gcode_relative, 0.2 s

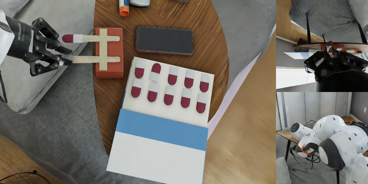R 529 -295 50, 11 -59 -80, 99 16 1, 24. Camera 299 -480 629, 27 0 -96, 10 -99 3

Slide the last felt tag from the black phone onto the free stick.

G91 G1 X0.6 Y-5.8 Z-0.3 A0.0 B0.0 C0.0 S0.0
